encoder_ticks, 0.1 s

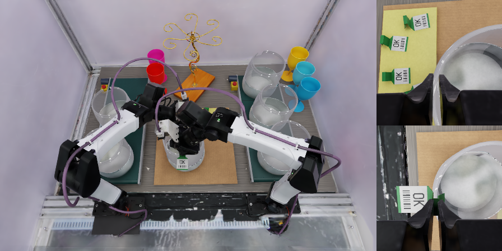R joints 61 91 87 -52 -19 -22, 147 48 208, -4 62 -78, 100 -1 -6, 8. L joints -29 86 65 -27 43 46, 284 34 176, 9 -83 -54, -99 -2 -14, 7. Camera -169 8 955, 49 2 -87, -1 -100 -2
2738,3086,3035,1451,1829,1799,8,1713,3025,2789,1744,2532,2573,7

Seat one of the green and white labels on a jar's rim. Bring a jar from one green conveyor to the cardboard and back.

2739,3100,3031,1449,1831,1803,0,1710,3025,2792,1742,2530,2571,0
